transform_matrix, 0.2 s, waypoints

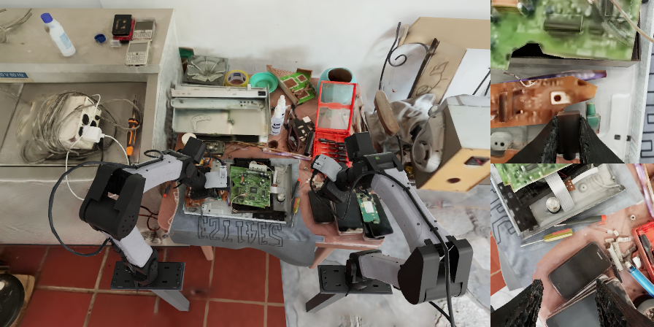R 231 -214 153, 22 35 -91, 85 -52 0, 48. L 264 127 43, 4 -45 -89, -100 -3 -3, 19. Camera -192 24 964, 53 0 -85, 2 -100 1
right matrix: 0.477 0.852 0.216 0.231 0.775 -0.524 0.354 -0.214 0.415 -0.001 -0.910 0.153; gripper: 0.048
left matrix: 0.014 -0.999 0.044 0.264 -0.893 -0.032 -0.449 0.127 0.450 -0.033 -0.893 0.043; gripper: 0.019

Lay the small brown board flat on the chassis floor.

right matrix: 0.475 0.853 0.216 0.231 0.776 -0.522 0.355 -0.214 0.415 -0.001 -0.910 0.152; gripper: 0.049
left matrix: 0.036 -0.999 0.000 0.254 -0.904 -0.032 -0.427 0.132 0.427 0.015 -0.904 0.023; gripper: 0.013
